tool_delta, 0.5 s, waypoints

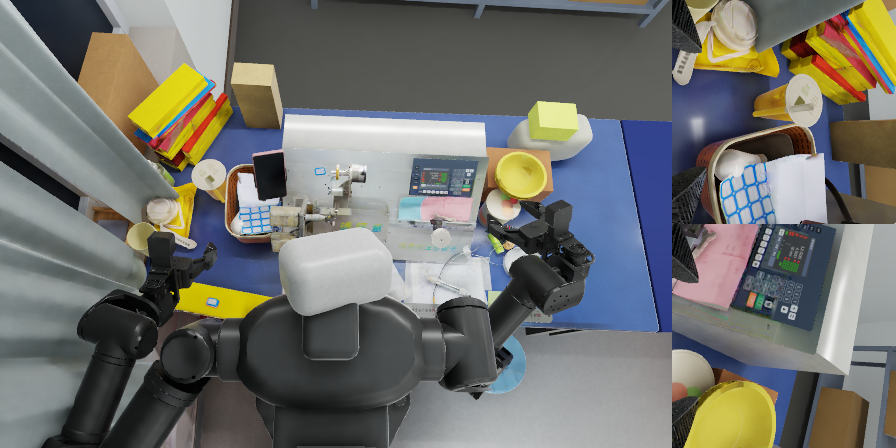R 439 1084 407, -31 58 75, 93 1 37, 92. L -363 1075 313, 1 67 74, 100 6 -7, 92. Camera 1297, 0 95 32, 100 0 0

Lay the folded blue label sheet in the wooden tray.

done
